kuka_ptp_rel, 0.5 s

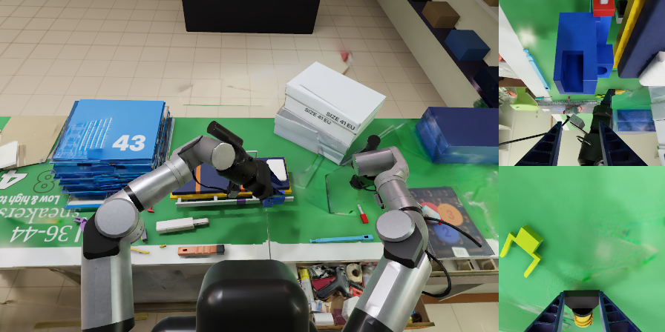R joints 80 -156 -71 -44 -106 59 79, 563 -493 21, 23 -32 -92, -21 91 -36, 34. L joints -111 38 -81 -62 139 57 -44, 455 -145 166, 2 -68 -73, 100 4 -1, 36. Camera -5 -1 922, 59 -6 -81, -4 -100 4

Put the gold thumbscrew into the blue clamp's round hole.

R: PTP_REL {A1 -5.67, A2 4.66, A3 2.16, A4 -10.00, A5 5.63, A6 -0.30, A7 5.78}
R: GRIP(0.0)
L: PTP_REL {A1 0.61, A2 4.87, A3 2.39, A4 -8.99, A5 -3.93, A6 -4.18, A7 10.78}
L: GRIP(35.2)
